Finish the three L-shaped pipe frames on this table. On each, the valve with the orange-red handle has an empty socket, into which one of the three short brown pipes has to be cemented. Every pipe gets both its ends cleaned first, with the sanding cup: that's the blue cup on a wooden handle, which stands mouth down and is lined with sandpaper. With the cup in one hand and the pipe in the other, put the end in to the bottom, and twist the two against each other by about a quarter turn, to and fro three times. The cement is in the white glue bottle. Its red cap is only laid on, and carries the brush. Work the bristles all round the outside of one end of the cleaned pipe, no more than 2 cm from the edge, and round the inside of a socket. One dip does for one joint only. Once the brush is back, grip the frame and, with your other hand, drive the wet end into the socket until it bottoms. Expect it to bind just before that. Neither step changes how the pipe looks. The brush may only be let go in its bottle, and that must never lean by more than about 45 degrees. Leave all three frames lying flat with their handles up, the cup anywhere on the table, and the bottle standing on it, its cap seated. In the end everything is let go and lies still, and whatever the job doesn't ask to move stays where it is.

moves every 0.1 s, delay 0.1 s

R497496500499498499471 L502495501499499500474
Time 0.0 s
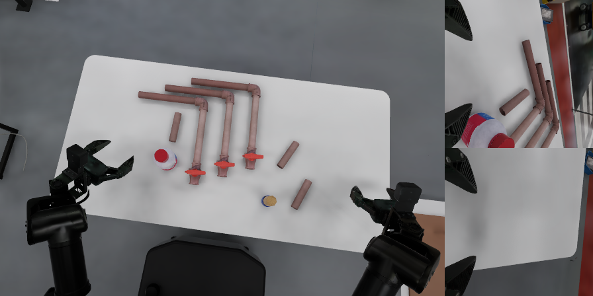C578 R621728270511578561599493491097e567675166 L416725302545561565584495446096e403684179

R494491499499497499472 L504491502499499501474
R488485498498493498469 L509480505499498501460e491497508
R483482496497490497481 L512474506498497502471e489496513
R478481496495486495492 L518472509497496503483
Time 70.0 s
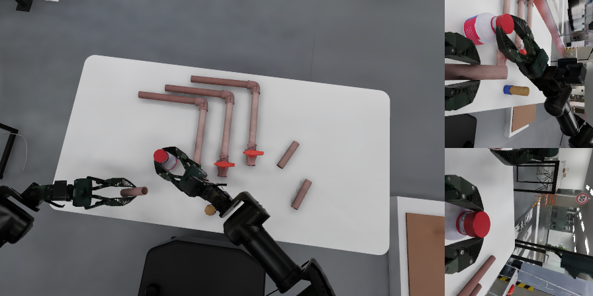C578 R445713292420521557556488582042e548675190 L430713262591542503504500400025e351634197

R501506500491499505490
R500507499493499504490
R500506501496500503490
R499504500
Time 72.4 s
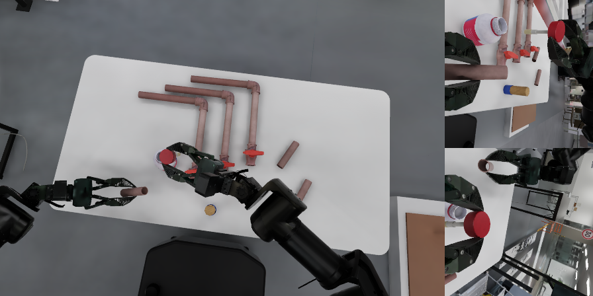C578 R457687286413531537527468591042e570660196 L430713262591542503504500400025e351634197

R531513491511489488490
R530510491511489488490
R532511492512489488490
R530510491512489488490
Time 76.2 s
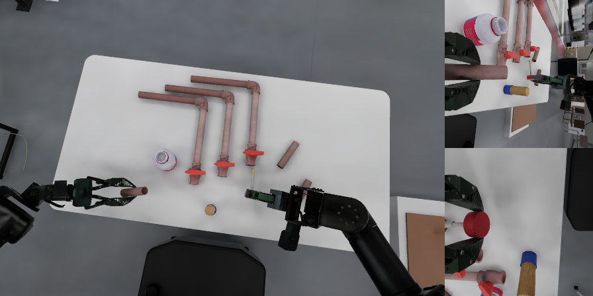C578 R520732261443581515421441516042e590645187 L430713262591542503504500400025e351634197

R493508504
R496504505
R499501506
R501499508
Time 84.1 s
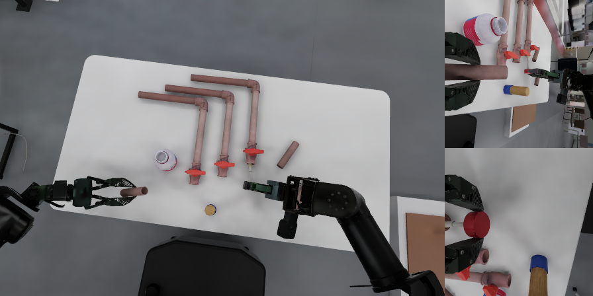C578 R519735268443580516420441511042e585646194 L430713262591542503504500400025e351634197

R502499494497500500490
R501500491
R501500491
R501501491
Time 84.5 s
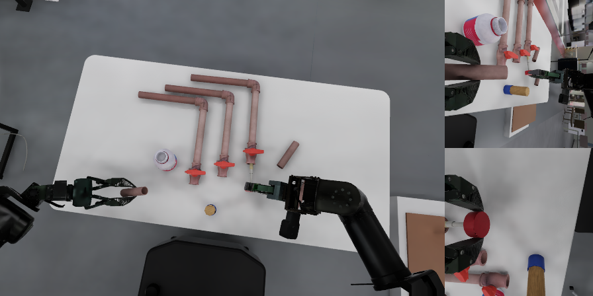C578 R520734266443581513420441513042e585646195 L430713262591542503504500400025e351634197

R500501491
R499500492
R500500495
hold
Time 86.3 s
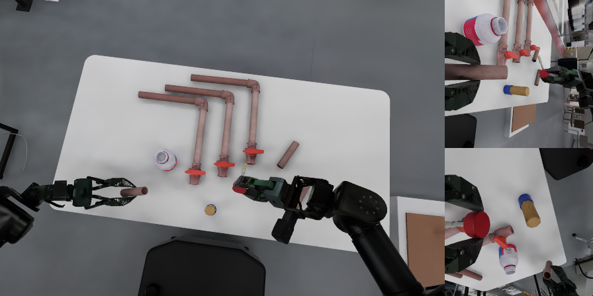C578 R507710266425564516450429550042e590644187 L430713262591542503504500400025e351634197

R469485508491511512490
R470485508490511512490
R469484508490510512490
R469484508490510512490e491515496
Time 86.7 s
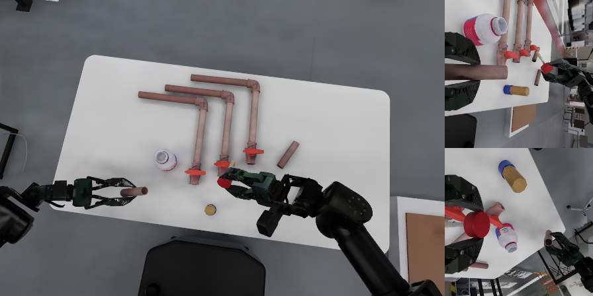C578 R495704270418553521472431566042e588648187 L430713262591542503504500400025e351634197

R469483509491511512490e491516496
R469483508491511513490
R469483508491511513490
R469483508490511512490
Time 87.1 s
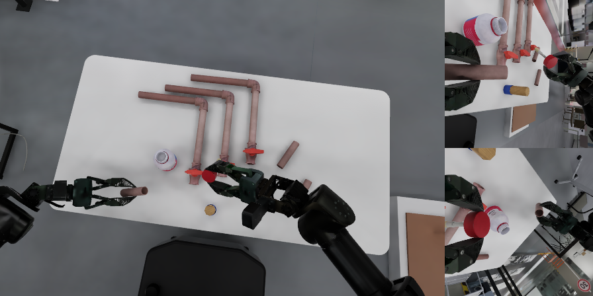C578 R483697275414542529496438578042e585653186 L430713262591542503504500400025e351634197

R468483508490511512490
R468483508491510512490
R468484508491510512490
R468487508491510512490
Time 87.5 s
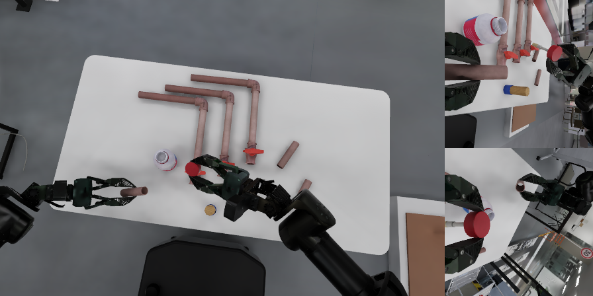C578 R472691279414532538519450585042e580658186 L430713262591542503504500400025e351634197

R467490508492510511490
R466495508492509510490
R464497508493508510490e469523501
R467499508494507509490e468522500
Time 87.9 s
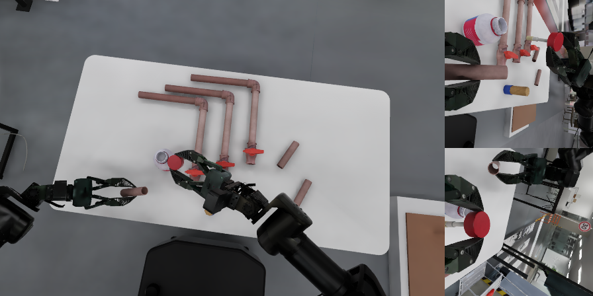C578 R459688284416525548538464585042e572664188 L430713262591542503504500400025e351634197

R473501507494506508490
R479501507495505506490
R487501504497503504490
R489500502498502503490
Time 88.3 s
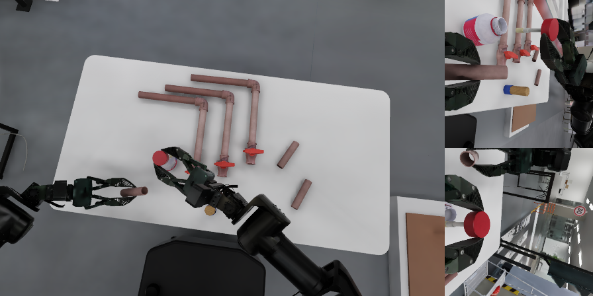C578 R449688286418520553548475584042e562671188 L430713262591542503504500400025e351634197

R490501503498503503490
R489500503498503503490
R491501502497502502490
R492501502498502502490
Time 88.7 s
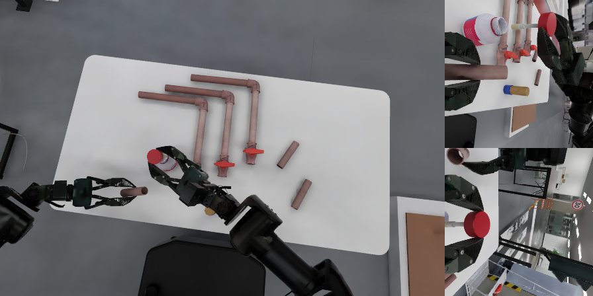C578 R446689288419519555551479583042e558672188 L430713262591542503504500400025e351634197

R495500502
R494501502499501502490
R493501502498501502490
R493500502
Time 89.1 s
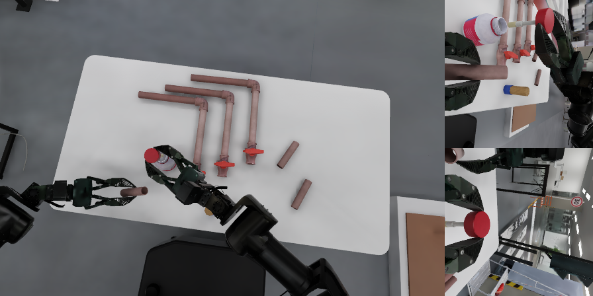C578 R443689288420518557554482582042e556673189 L430713262591542503504500400025e351634197

R496500501
hold
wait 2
R501514502499501499490
R503529504
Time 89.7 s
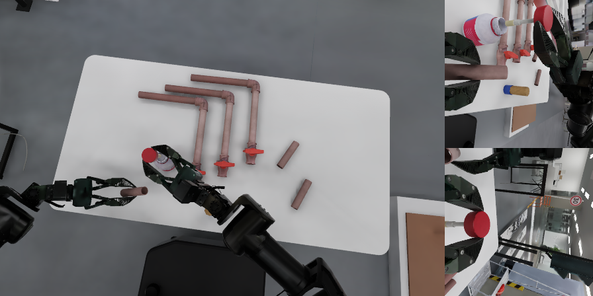C578 R443690289420518557554483582042e554674189 L430713262591542503504500400025e351634197

R502526502498501499490
R501528501
R501527502
R502530501
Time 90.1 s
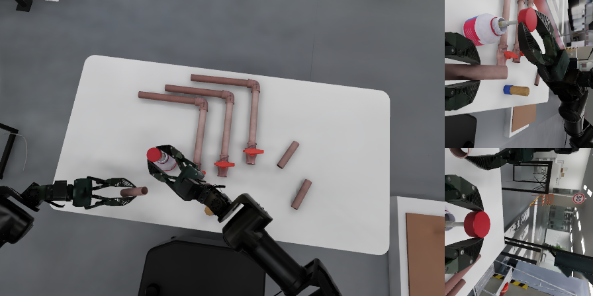C578 R444700291421519558555483582042e552675188 L430713262591542503504500400025e351634197

R501525501
R499520501
R500517500
R499511499
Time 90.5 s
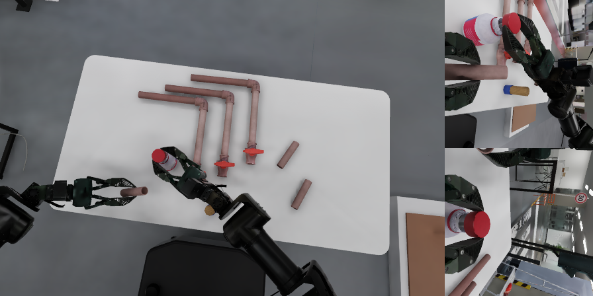C578 R445710292421520558555484582042e549676188 L430713262591542503504500400025e351634197

R499509499
R499508499
R500506500e502497505
R500504501498499501490e502496506
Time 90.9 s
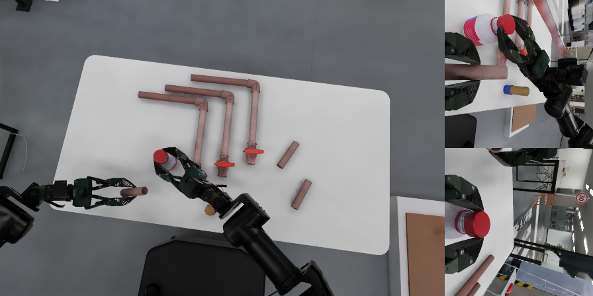C578 R445712292421520558555484582042e548676188 L430713262591542503504500400025e351634197

R502503502496499503490
R501504501493500505490
R500505501491500506490
R499507500492500505490
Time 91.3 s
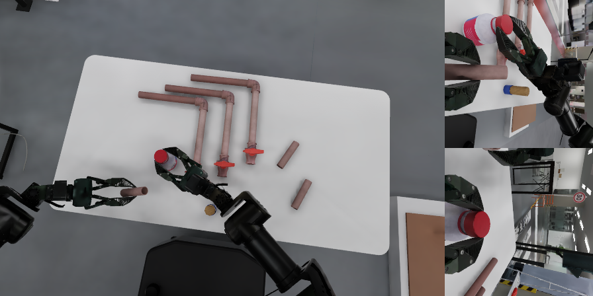C578 R445714292419520555555493583042e548676190 L430713262591542503504500400025e351634197

R500507500495500503490
R499504499497500502490
R500502499
R500502499
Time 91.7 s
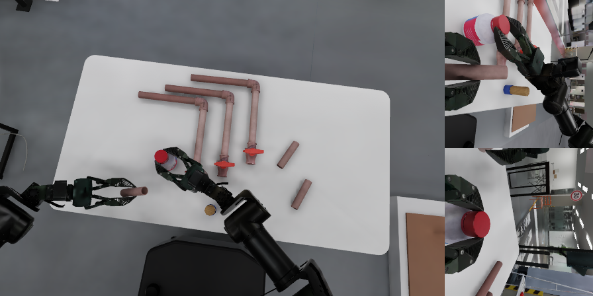C578 R445716292419520554556501583042e546676190 L430713262591542503504500400025e351634197

R500502499e503498503
R500502499e503498503
R501502499
hold
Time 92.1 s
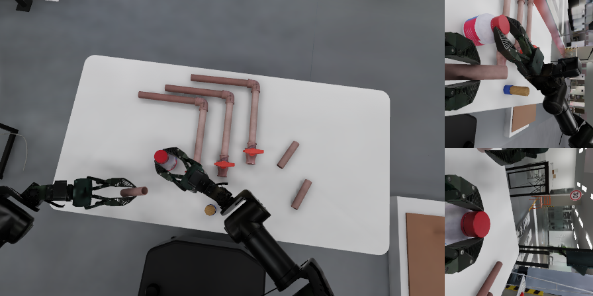C578 R445716292418520554556501583042e547676190 L430713262591542503504500400025e351634197

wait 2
R500501500500500500522
R500501500500500500522
R500501500500500500520
R499498500501500500510
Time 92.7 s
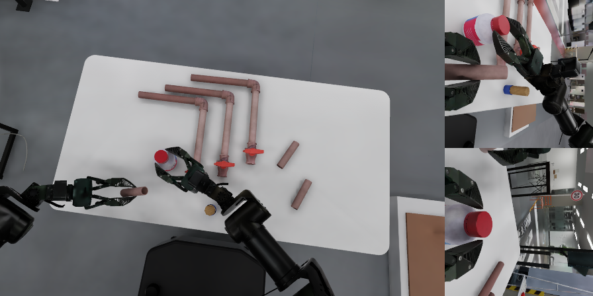C578 R445717292418521554555501583057e547675191 L430713262591542503504500400025e351634197

R499498500
R499498500
R499498500
hold
R503497498
R506496496501499499500
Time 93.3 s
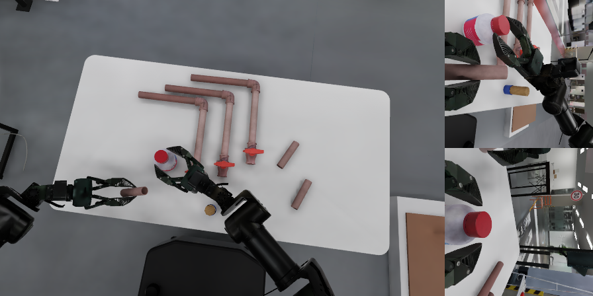C578 R445716292418520554555500583063e548675190 L430713262591542503504500400025e351634197

R513495492502498497500
R518494489502497496500
R522493488504496494500
R524493489505495492500
